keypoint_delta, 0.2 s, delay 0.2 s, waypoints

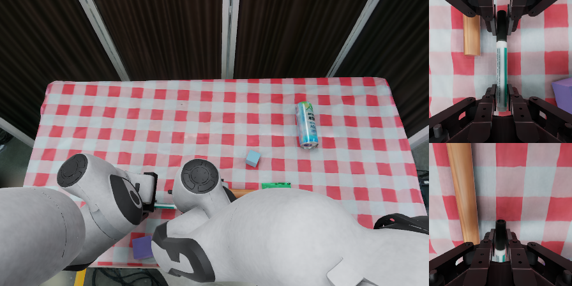R -92 843 171, -18 98 3, -5 2 -100, 14. L -191 842 176, 24 97 1, -5 2 -100, 14. Camera 887, -1 92 40, 100 1 0

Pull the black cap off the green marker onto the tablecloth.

R533490491502501480504500507 L502490493504498508502500480
